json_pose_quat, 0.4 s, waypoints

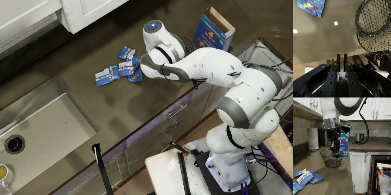R 408 149 134, -9 -11 -99, 19 -98 10, 10. Camera -312 486 1575, 40 -15 -90, -34 -94 0
{"arm": {"position": [0.408, 0.149, 0.134], "rotation": [0.053, 0.993, 0.092, -0.051], "gripper": 0.010}}

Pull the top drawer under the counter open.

{"arm": {"position": [0.358, 0.145, 0.125], "rotation": [-0.051, 0.986, 0.150, -0.044], "gripper": 0.000}}
